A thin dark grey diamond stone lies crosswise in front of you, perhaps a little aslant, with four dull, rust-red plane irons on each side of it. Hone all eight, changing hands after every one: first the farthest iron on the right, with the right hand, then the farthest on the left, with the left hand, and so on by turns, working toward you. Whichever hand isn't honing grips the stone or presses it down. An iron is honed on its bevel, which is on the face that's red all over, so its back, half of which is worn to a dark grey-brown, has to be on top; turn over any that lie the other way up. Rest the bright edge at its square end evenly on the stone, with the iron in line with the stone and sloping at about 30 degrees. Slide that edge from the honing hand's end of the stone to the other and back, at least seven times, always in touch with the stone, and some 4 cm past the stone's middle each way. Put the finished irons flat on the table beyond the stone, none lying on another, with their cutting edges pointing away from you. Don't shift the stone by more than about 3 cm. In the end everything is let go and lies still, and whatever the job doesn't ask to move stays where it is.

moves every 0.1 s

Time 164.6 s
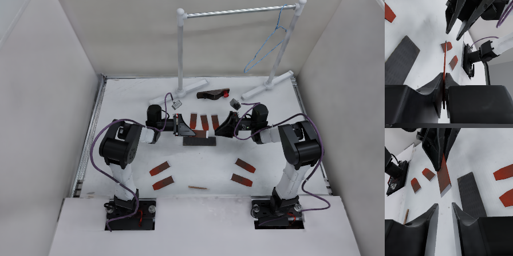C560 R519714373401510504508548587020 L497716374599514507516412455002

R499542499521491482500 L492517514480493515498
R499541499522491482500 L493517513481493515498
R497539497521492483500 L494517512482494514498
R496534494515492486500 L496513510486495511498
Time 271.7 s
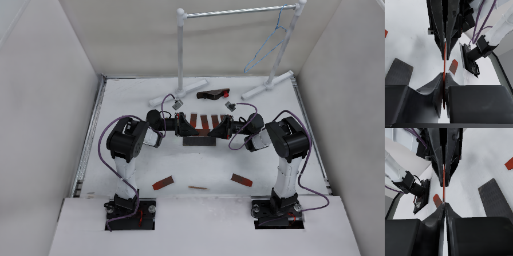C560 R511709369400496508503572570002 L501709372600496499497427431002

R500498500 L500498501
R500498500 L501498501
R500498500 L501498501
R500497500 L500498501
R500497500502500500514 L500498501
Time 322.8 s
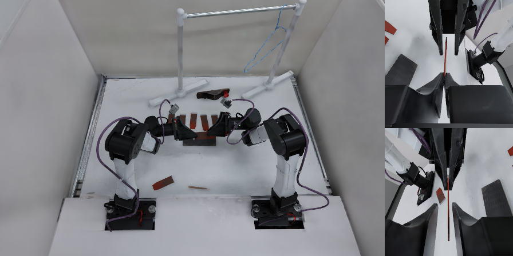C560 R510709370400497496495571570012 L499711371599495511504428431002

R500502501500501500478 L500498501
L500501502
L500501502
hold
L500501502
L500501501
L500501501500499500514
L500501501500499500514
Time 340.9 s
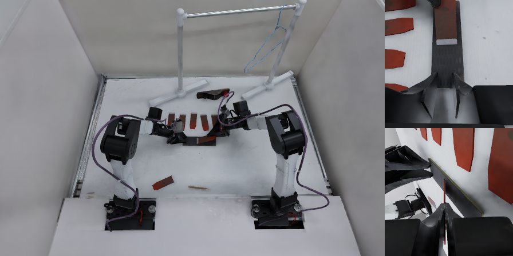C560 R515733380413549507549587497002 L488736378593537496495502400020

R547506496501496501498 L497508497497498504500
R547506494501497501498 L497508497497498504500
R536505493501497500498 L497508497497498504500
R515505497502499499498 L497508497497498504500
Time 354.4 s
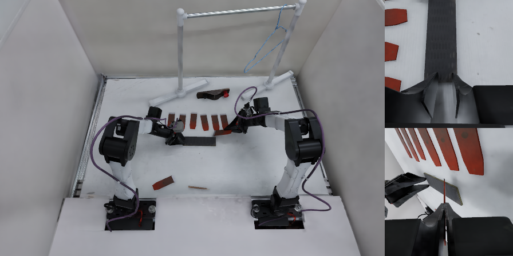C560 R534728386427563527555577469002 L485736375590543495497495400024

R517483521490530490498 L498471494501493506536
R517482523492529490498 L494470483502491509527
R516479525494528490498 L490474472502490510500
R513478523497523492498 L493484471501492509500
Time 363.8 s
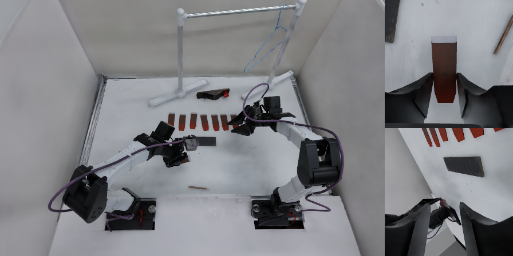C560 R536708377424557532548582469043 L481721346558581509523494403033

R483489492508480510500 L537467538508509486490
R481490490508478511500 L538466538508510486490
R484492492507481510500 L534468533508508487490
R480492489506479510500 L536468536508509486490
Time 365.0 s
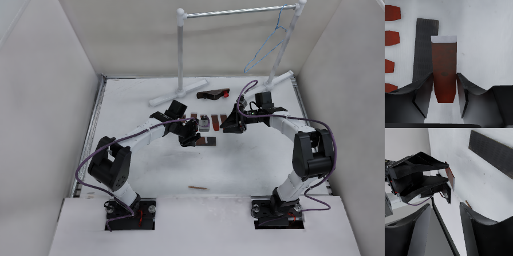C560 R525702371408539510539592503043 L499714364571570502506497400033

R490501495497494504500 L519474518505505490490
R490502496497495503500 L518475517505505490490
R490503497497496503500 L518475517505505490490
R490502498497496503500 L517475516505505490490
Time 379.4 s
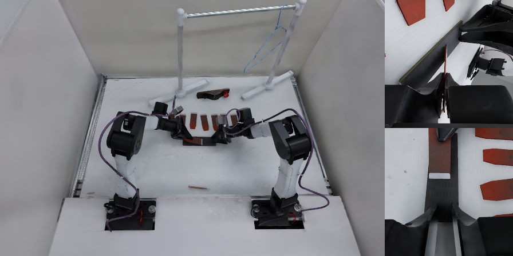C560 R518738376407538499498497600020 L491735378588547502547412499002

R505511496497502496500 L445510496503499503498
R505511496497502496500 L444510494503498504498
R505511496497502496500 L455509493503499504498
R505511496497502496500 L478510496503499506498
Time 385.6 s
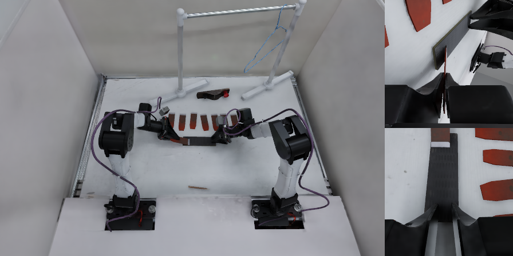C560 R518738376407538499498496600020 L477735378589545504545411499002

R506511496496503495500 L495500500
R506511497496503495500 L496500500
R506511496496503495500 L498500499
R506511497496503495500
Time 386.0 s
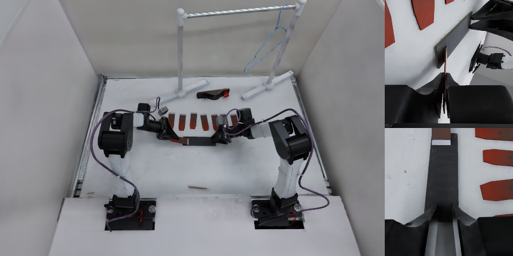C560 R518738376407538499498496600020 L476735378589545505545411501002

R506511496496503495500
R506511496496503495500
R506511496496503495500
R506511497496503495500
R506511497496503495500 L500501503
R506511496496503495500 L501502506501500502498
R506511496496503495500 L507504509502499503498
R506511496496503495500 L513505511502499505498
R506511496496503495500 L519505512503499505498
R506511496496503495500 L525504512504500505498
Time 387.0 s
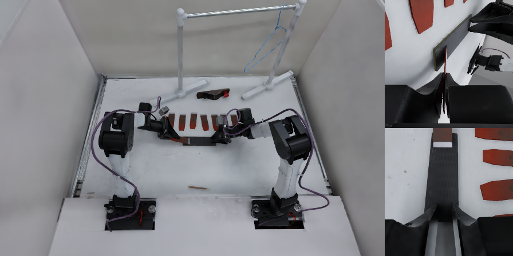C560 R518738376407538499498496600020 L477735379589546505546411503002

R506511497496503495500 L527504511504501504498
R506511497496503495500 L527504510504500504498
R506511496496503495500 L527504509504499504498
R506511496496503495500 L527504509503499504498
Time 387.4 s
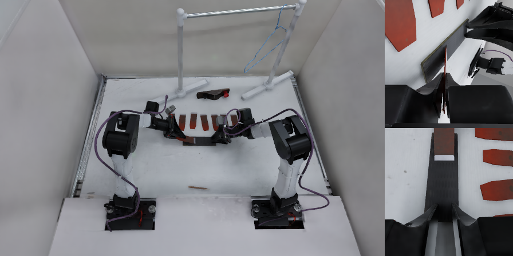C560 R518738376407538499498496600020 L486735380588548504548412501002

R506511496496503495500 L527504508503498504498
R506511496496503495500 L527503507502498503498
R506511496496503495500 L527504507502498503498
R506511496496503495500 L527503507502498503498
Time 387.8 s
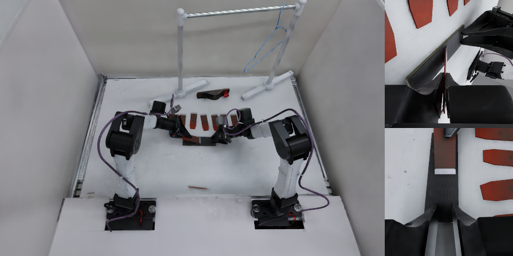C560 R518738376407538499498496600020 L491734380587549504549413501002

R506511497496503495500 L528503506503497503498
R506511496496503495500 L528503506503497503498
R506511497496503495500 L528503507503496503498
R506511496496503495500 L527503506502496503498
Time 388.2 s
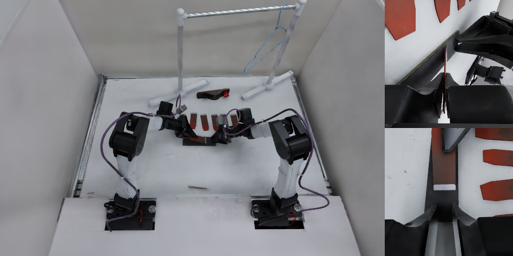C560 R518738376407538499498496600020 L499734379586551505551414501002

R506511496496503495500 L505505504502499502498
R506511496496503495500 L483507501501502501498
R506511496496503495500 L473507501501503500498
R506511496496503495500 L462507499501503499498
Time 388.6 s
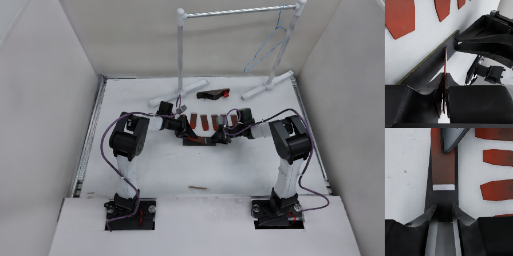C560 R518738376407538499498496600020 L497734379586550505550414501002

R506511496496503495500 L456507500501503499498
R506511496496503495500 L455507498502503499498
R506511496496503495500 L453506496502502499498
R506511496496503495500 L453506496502501499498
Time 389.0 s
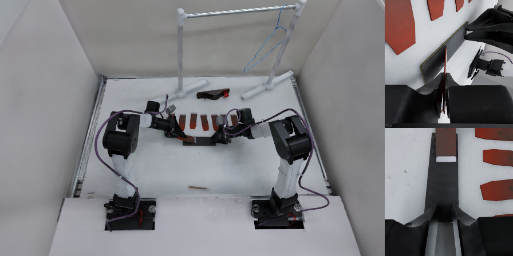C560 R518738376407538499498496600020 L484735380588548505548412501002

R506511497496503495500 L462506495
R506511496496503495500 L484506499502501501498
R506511497496503495500 L505506503503501502498
R506511496496503495500 L518505505503501503498
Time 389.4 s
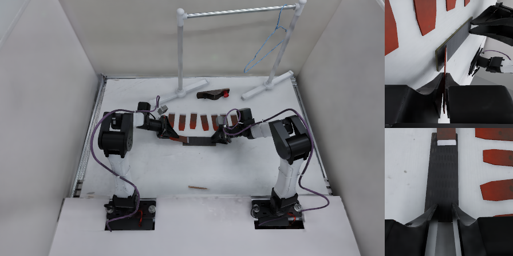C560 R518738376407538499498496600020 L477735380588547507547412502002

R506511496496503495500 L525505505503502503498
R506511496496503495500 L528505504502502503498
R506511497496503495500 L527505505502501503498
R506511496496503495500 L527504506502500503498
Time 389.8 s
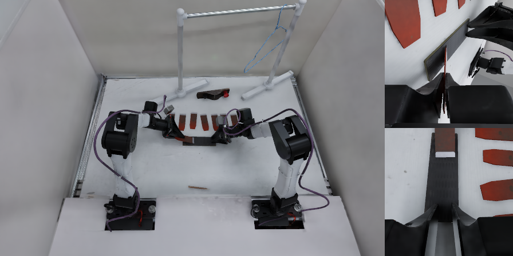C560 R518738376407538499498496600020 L484735380588548504548412501002

R506511497496503495500 L527504507502499503498
R506511496496503495500 L527504507502499503498
R506511496496503495500 L527504507503498503498
R506511496496503495500 L527504507503498503498
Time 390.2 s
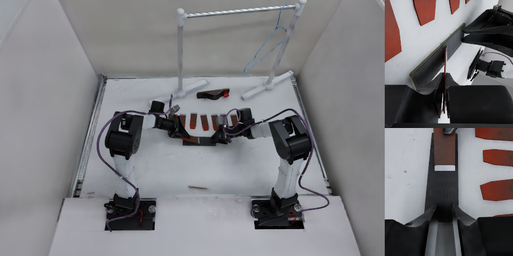C560 R518738376407538499498496600020 L491734380587549504549413501002

R506511497496503495500 L527503507503498503498
R506511496496503495500 L527503506502497503498
R506511496496503495500 L527503506502497503498
R506511496496503495500 L527503506502496503498
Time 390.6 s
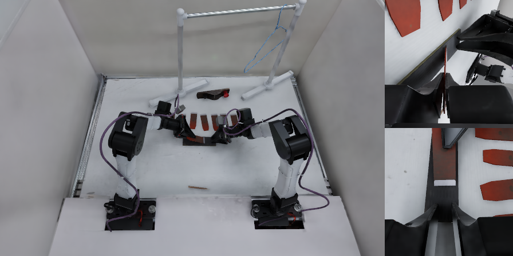C560 R518738376407538499498496600020 L497734379586550505551414501002

R506511496496503495500 L527503506503496502498
R506511496496503495500 L506504504502499501498
R506511496496503495500 L484507501501502501498
R506511497496503495500 L473508500501503500498
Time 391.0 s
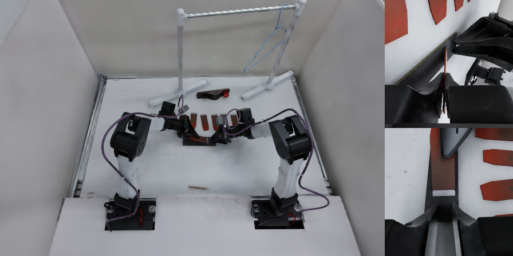C560 R518738376407538499498496600020 L500734379586551505551414501002

R506511496496503495500 L462507499501503499498
R506511497496503495500 L456507499502503499498
R506511496496503495500 L455507498502503499498
R506511496496503495500 L453507496502502499498
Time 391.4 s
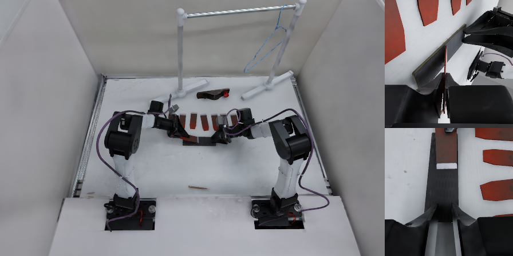C560 R518738376407538499498496600020 L487735380587549505549413501002

R506511496496503495500 L453506495502501499498
R506511496496503495500 L462506495
R506511497496503495500 L484506498
R506511496496503495500 L505506502503502502498
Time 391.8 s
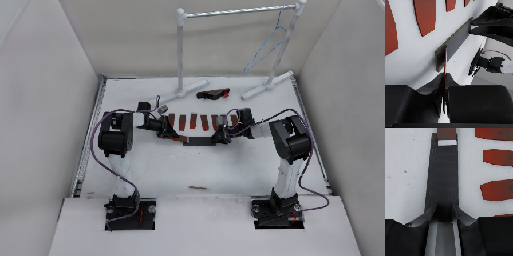C560 R518738376407538499498496600020 L476735380588547507547412502002

R506511497496503495500 L518505504503502503498
R506511496496503495500 L525505504503502503498
R506511496496503495500 L528505505503502503498
R506511496496503495500 L528505506502501503498
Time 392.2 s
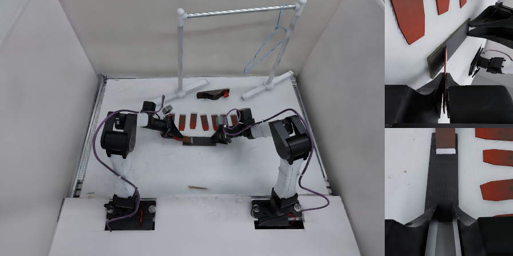C560 R518738376407538499498496600020 L482735380588548505548412501002

R506511496496503495500 L527504506502500503498
R506511497496503495500 L527504507502499503498
R506511497496503495500 L527504507503499503498
R506511496496503495500 L527504507503498503498
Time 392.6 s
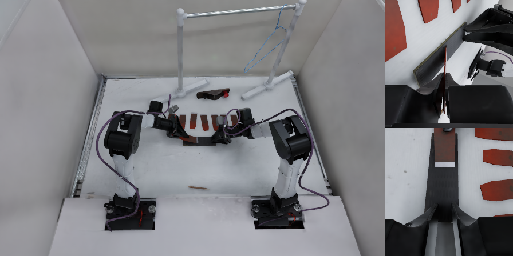C560 R518738376407538499498496600020 L489734380587549504549413500002

R506511496496503495500 L527504507503498503498
R506511496496503495500 L527503507502497503498
R506511496496503495500 L527503506502497503498
R506511496496503495500 L527503506502497502498
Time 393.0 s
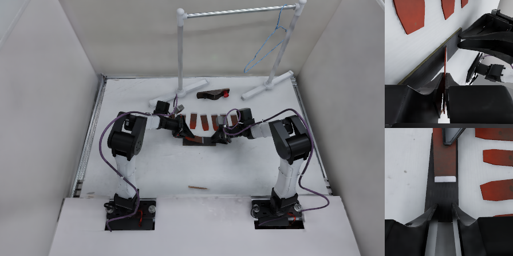C560 R518738376407538499498496600020 L496734380586550505550414501002

R506511496496503495500 L527503506503497502498
R506511496496503495500 L527503506503496502498
R506511496496503495500 L505505504502499501498
R506511497496503495500 L483507501501501500498
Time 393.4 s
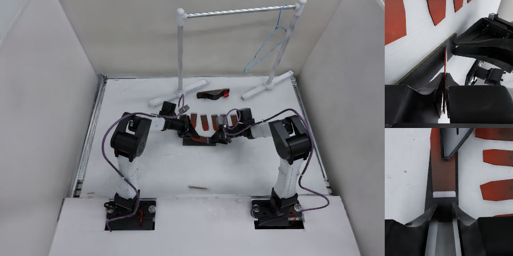C560 R518738376407538499498496600020 L501734379586551505551414501002

R506511497496503495500 L472507500500503500498
R506511496496503495500 L461508499500503499498
R506511496496503495500 L459507498501503499498
R506511496496503495500 L461507497502503499498
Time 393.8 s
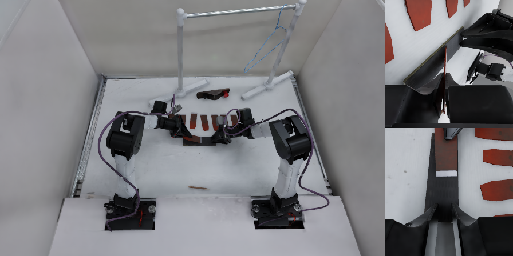C560 R518738376407538499498496600020 L491734380587550505550413501002

R506511496496503495500 L468506496502503499498
R506511496496503495500 L474506495502503499498
R506511496496503495500 L479506495502503500498
R506511497496503495500 L482505495
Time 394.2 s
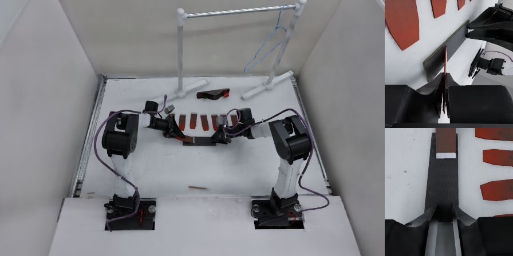C560 R518738376407538499498496600020 L483735380588548505548412501002

R506511496496503495500 L484505496501502500498
R506511497496503495500 L486505498
R506511496496503495500 L487505499
R506511497496503495500 L488505500502501500498
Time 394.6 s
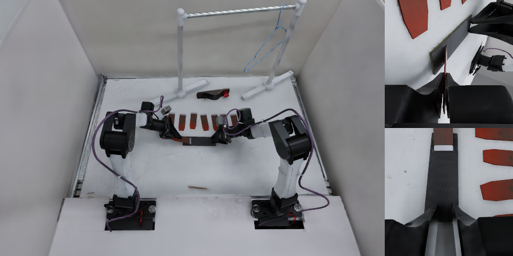C560 R518738376407538499498496600020 L480735379588547504547412501002

R506511496496503495500 L491505501
R506511496496503495500 L493503501501500499498
R506511496496503495500 L495501500
R506511496496503495500 L496501501
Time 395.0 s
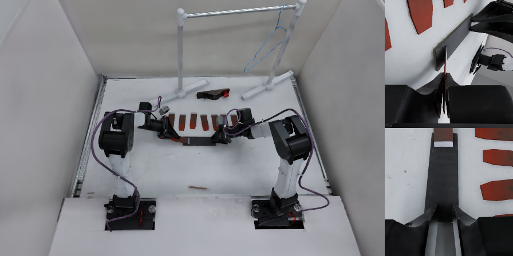C560 R518738376407538499498496600020 L477735379588547505547412501002

R506511496496503495500 L498501500
R506511496496503495500
R506511496496503495500
R506511496496503495500
R506511497496503495500
R506511496496503495500
R506511496496503495500
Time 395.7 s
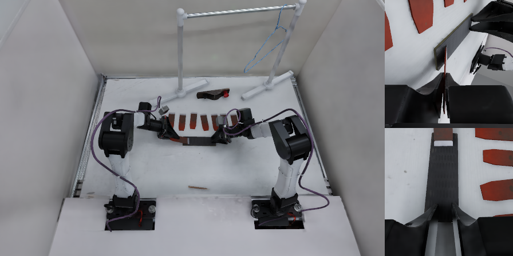C560 R518738376407538499498496600020 L477735379588547505547412500002

R506511496496503495500
R506511497496503495500
R506511496496503495500
R506511497496503495500
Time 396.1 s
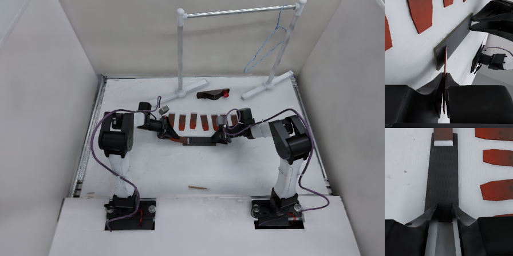C560 R518738376407538499498496600020 L477735379588547505547412499002

R506511496496503495500
R506511496496503495500
R506511496496503495500
R506511497496503495500
R506511496496503495500 L501502502
R506511496496503495500 L501503503500499500498
R506511496496503495500 L507505505501499502498
R506511497496503495500 L513506508501499504498
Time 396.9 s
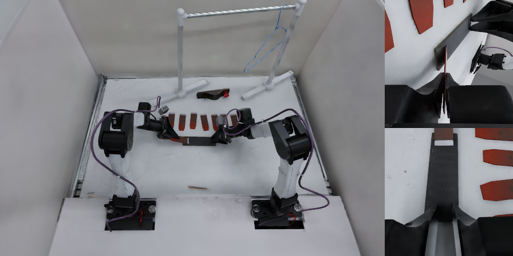C560 R518738376407538499498496600020 L477735379589546505546411500002

R506511496496503495500 L520505508502499504498
R506511496496503495500 L524505507501499504498
R506511496496503495500 L527505507502500504498
R506511496496503495500 L527504506501499504498
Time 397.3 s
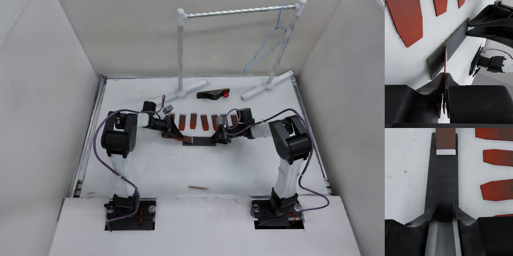C560 R518738376407538499498496600020 L483735380589546504546411499002

R506511497496503495500 L526504506501498505498
R506511496496503495500 L526504506501498505498
R506511496496503495500 L527504506501498505498
R506511496496503495500 L526504506502497504498
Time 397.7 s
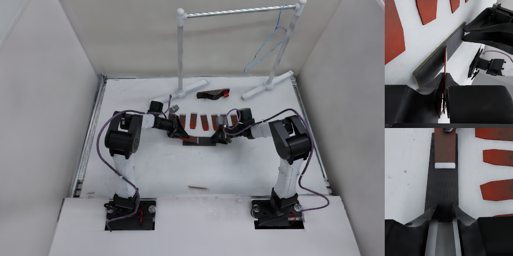C560 R518738376407538499498496600020 L490735380588548503548412499002

R506511497496503495500 L527503507502497504498
R506511496496503495500 L527503507502496504498
R506511496496503495500 L527503506502496504498
R506511496496503495500 L527503506502495504498
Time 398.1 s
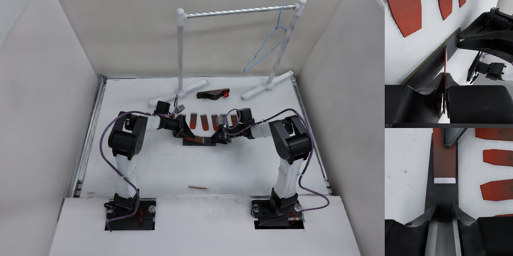C560 R518738376407538499498496600020 L497734380587549504549413499002

R506511496496503495500 L526503506501495504498
R506511497496503495500 L525503506501494504498
R506511497496503495500 L503505504501497503498
R506511496496503495500 L483506502501500502498
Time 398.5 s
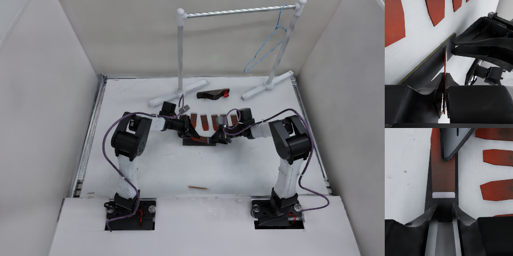C560 R518738376407538499498496600020 L502734379587550505550413500002

R506511496496503495500 L472507501500501502498
R506511496496503495500 L461507499500502501498
R506511496496503495500 L456507499501502501498
R506511496496503495500 L455506498501502500498
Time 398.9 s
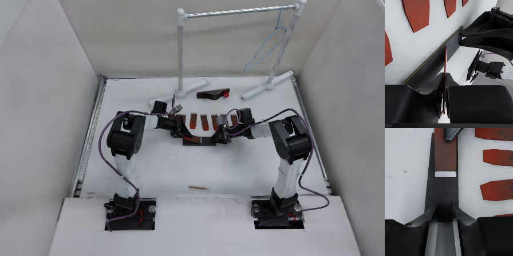C560 R518738376407538499498496600020 L491735380588548504548412500002

R506511497496503495500 L453506496502501500498
R506511497496503495500 L453506495502500500498
R506511496496503495500 L463505495
R506511496496503495500 L485505497501500502498
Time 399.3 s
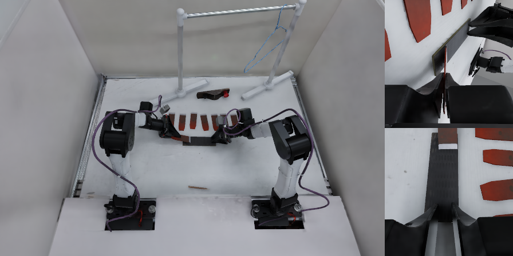C560 R518738376407538499498496600020 L479735381589546506546411500002

R506511496496503495500 L506505501502501504498
R506511497496503495500 L518505502502501505498
R506511496496503495500 L525505503502501505498
R506511496496503495500 L528504503502501505498
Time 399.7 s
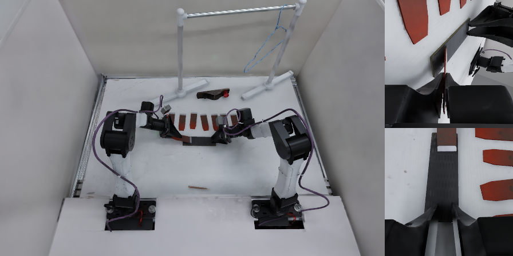C560 R518738376407538499498496600020 L481735380589546505546411500002

R506511496496503495500 L527504504502500505498
R506511496496503495500 L526504505501499505498
R506511496496503495500 L526504506501498505498
R506511496496503495500 L526504506502497505498
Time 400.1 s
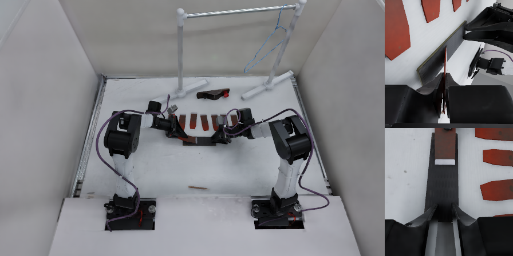C560 R518738376407538499498496600020 L488735380588547504547412499002

R506511496496503495500 L527503507502497505498
R506511497496503495500 L527503506502497505498
R506511496496503495500 L526503506502496504498
R506511497496503495500 L526503506502496504498
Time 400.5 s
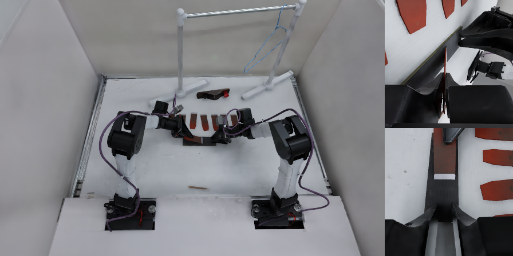C560 R518738376407538499498496600020 L495735380587548504548413499002

R506511496496503495500 L527503506502495504498
R506511496496503495500 L526503506502495504498
R506511496496503495500 L525503506501494504498
R506511496496503495500 L503505503501497503498
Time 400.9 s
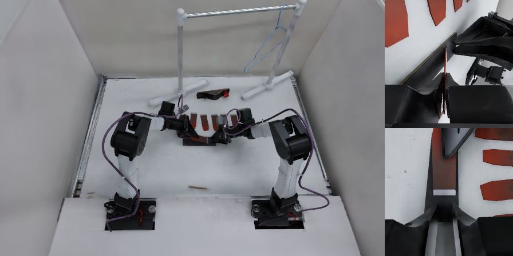C560 R518738376407538499498496600020 L501734379587550505550413500002

R506511497496503495500 L482506501500500502498
R506511497496503495500 L472507500
R506511496496503495500 L461507498500502501498
R506511496496503495500 L456507498501502500498
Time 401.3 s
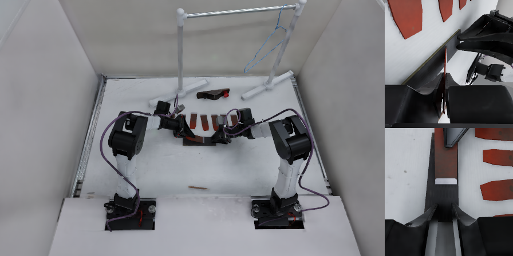C560 R518738376407538499498496600020 L494735380587549504549413500002

R506511496496503495500 L455506496
R506511496496503495500 L453506495501501500498
R506511496496503495500 L453506494501500500498
R506511496496503495500 L463505493
